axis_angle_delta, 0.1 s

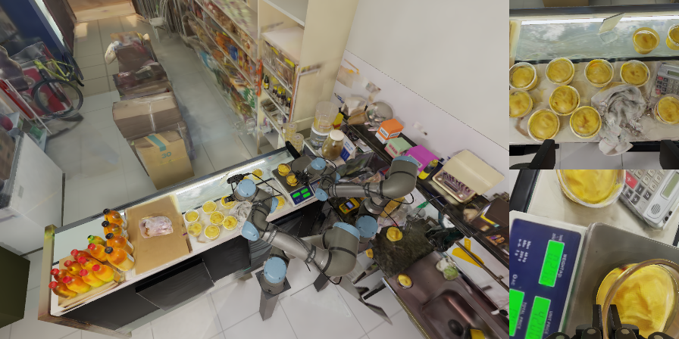R 482 -127 158, 32 16 -93, 87 33 36, 8. L 373 364 425, 48 1 -88, 1 -100 -1, 88. Camera -321 567 1529, 58 -26 -77, -41 -91 0

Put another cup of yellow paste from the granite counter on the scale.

right position: -0.1 -0.1 -0.3; rotation: 0.14 0.99 0.07 0.4; gripper: 1.5
